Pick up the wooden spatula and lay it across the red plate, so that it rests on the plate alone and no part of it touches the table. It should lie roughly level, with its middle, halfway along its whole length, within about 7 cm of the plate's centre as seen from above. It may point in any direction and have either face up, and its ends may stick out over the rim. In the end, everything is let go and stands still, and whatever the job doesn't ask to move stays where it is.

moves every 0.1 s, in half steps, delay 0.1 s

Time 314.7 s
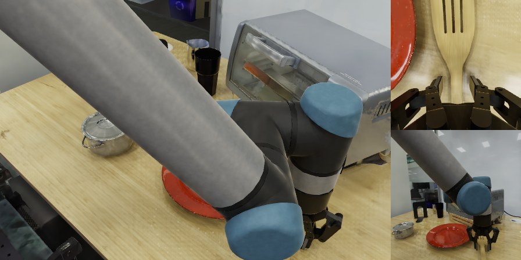C539 R545636339500600500590500455035

R500500498500500500472
R500498498500500500481
R500498498500500500481
R500496498500500500481
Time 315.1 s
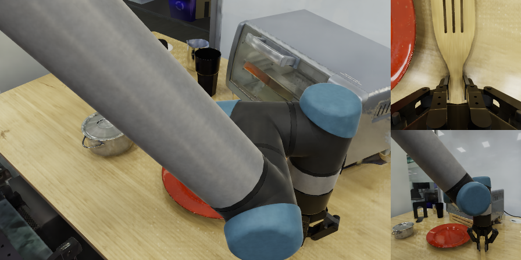C539 R545636339500600500590500455019

R500494498
R500492500
R495486491
R490480484
R485476478
R483476479
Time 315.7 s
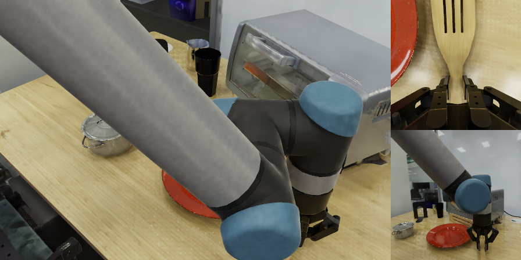C539 R544634338500600500590500455019

R483476477
R486478482
R486478482
R486478482
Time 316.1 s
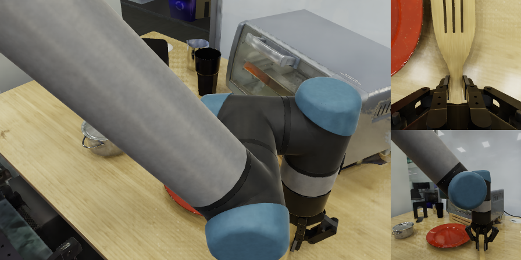C539 R541630334500600500590500455019

R485478478
R485478478
R483476477
R484478482
